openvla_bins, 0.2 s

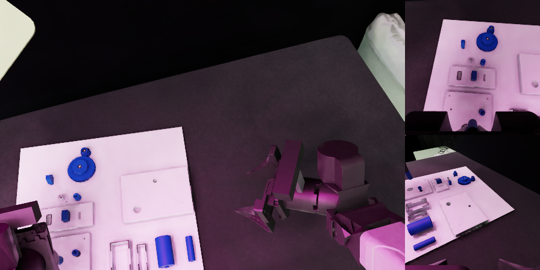R 87 114 687, -86 -8 50, 33 -84 44, 73. L -269 222 628, -14 -18 97, 97 -21 10, 13. Camera 769, 1 -46 -89

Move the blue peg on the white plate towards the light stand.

128 128 128 128 128 128 255 125 135 136 119 129 126 0
